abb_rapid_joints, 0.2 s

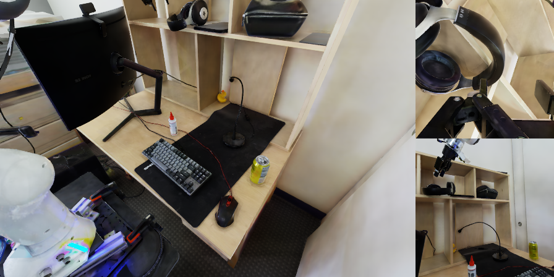R joints 32 19 -18 -70 16 129 -47, 759 265 586, 59 29 -75, -73 60 -34, 60. Camera 94 -467 628, 61 44 -65, 58 -81 -1
MoveAbsJ [32.0,19.2,-18.3,-70.4,15.6,129.4,-47.1], vmax, fine, tool0;
g_MoveTo 60.1;

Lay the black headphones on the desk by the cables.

MoveAbsJ [29.8,27.5,-18.1,-57.8,16.4,123.3,-46.6], vmax, fine, tool0;
g_MoveTo 60.2;
